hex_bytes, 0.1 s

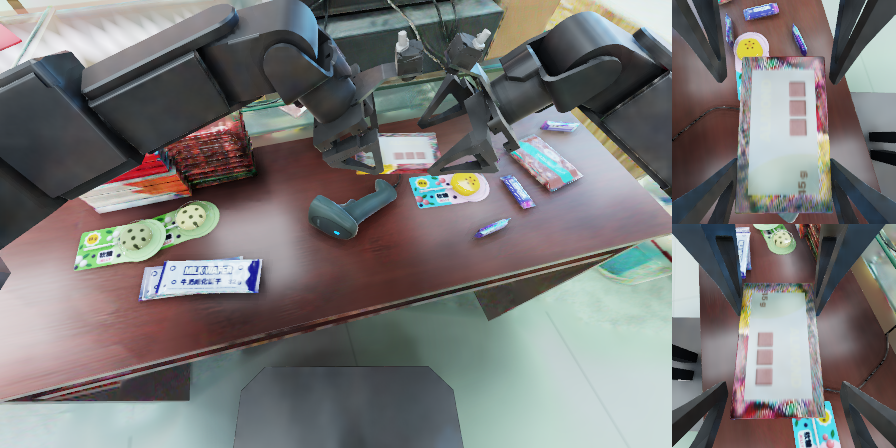R 131 300 304, -70 72 0, -1 -1 100, 87. L 50 301 298, 57 82 1, 1 0 -100, 67. Base. Camera 483, 0 86 51, 100 0 0

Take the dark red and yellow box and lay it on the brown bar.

7F48098087F27F580B3188067FE8008068087FB658800800800
